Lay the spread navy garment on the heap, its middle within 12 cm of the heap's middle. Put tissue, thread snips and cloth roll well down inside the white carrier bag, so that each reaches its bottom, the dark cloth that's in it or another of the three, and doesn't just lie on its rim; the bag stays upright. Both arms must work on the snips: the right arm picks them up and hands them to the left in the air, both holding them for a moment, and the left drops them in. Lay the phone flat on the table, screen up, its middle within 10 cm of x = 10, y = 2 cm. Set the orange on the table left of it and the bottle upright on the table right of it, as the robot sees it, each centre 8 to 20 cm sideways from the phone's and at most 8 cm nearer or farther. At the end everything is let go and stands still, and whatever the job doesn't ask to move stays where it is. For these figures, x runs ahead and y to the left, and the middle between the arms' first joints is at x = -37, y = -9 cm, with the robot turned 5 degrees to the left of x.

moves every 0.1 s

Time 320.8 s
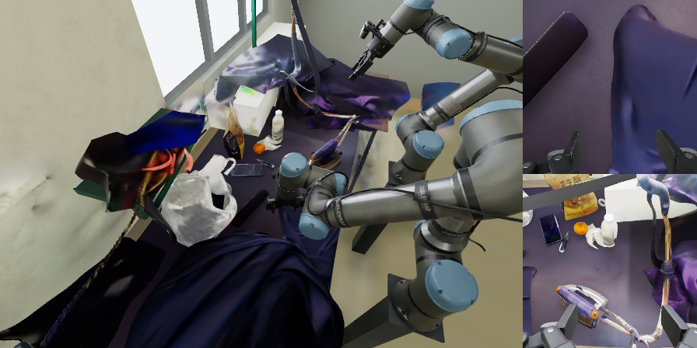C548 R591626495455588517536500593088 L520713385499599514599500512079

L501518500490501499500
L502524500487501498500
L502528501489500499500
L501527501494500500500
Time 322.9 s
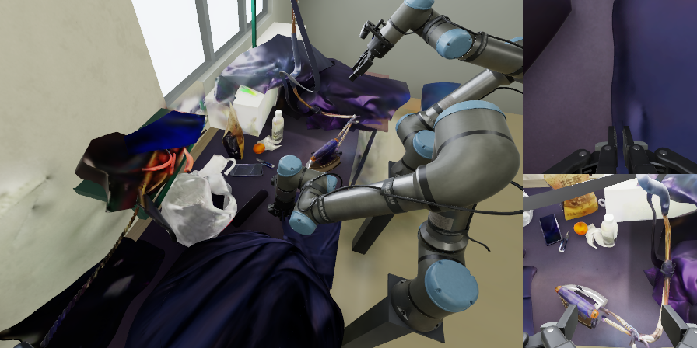C548 R591626495455588517536500593088 L521727385500600500599500511009

L501501500500500500490
hold
hold
hold
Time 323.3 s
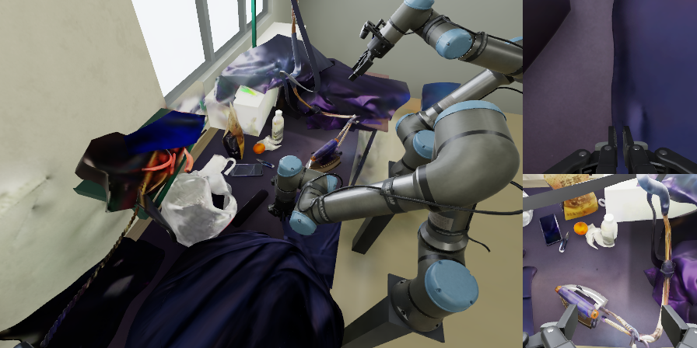C548 R591626495455588517536500593088 L521727385500600500599500511009

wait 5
L501493500501498500491
L502486499501497501491
L504468498502493503491
L504456497503491504491
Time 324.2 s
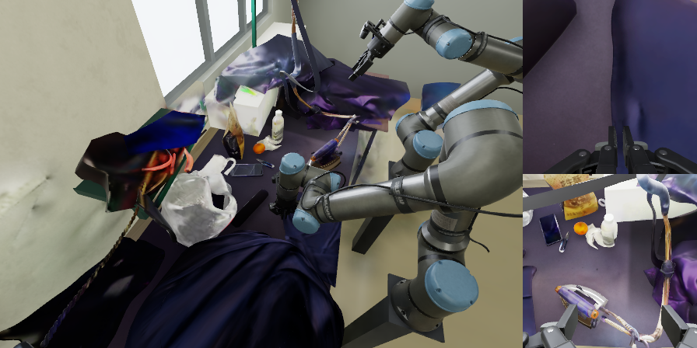C548 R591626495455588517536500593088 L522721385498600501599502516009

L506440496504487506491
L507433496505486506491
L508428495505484507491
L507428495506485507491
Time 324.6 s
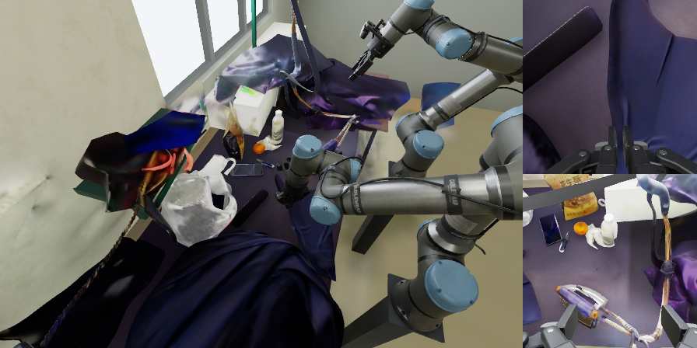C548 R591626495455588517536500593088 L525697383490599506594507534009

L506428495506484507491
L505427494506484507491
L502427492505484507491
L499427489505485507491
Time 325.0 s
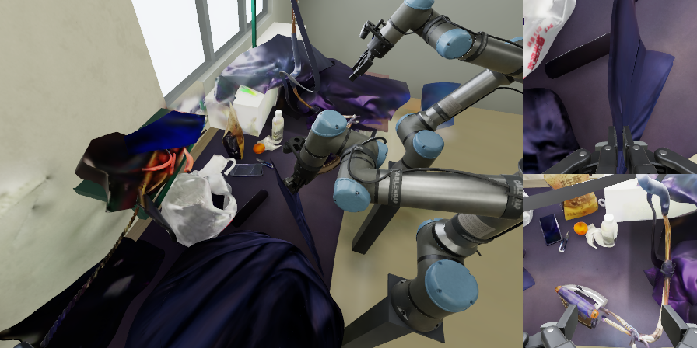C548 R591626495455588517536500593088 L527672381480598510584512552009

L494429485505485507491
L491430482506484507491
L487431480506484507491
L486431478505484507491
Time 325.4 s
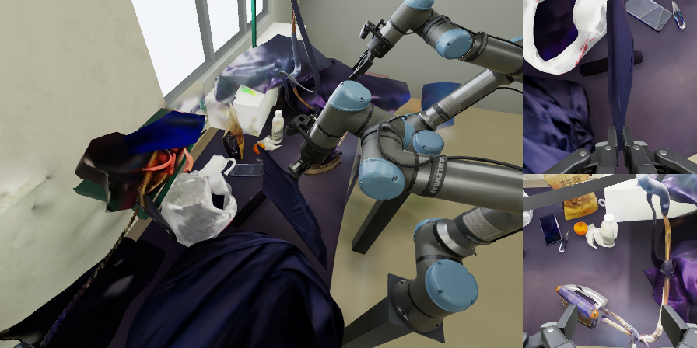C548 R591626495455588517536500593088 L523647374470595512571514569009

L481435471504485507491
L478439464503485506491
L472450453502487505491
L469458448500489504491
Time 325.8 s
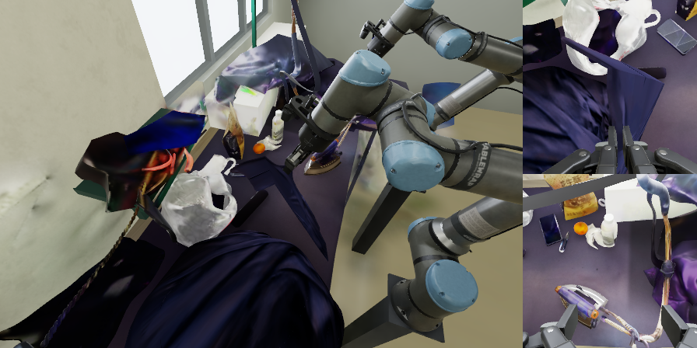C548 R591626495455588517536500593088 L516628363463592509558515580009

L466473440498491503491
L464480437497493502491
L463492434496494500491
L462495434496496499491
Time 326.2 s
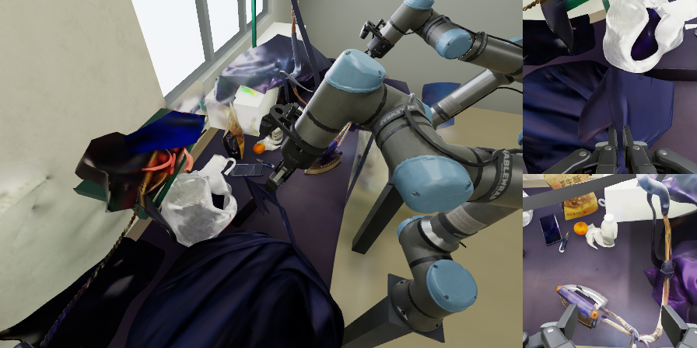C548 R591626495455588517536500593088 L502621338460592502549520585009

L462500434495496499491
L462502433495496500491
L463509435495496500491
L464515435495496499491
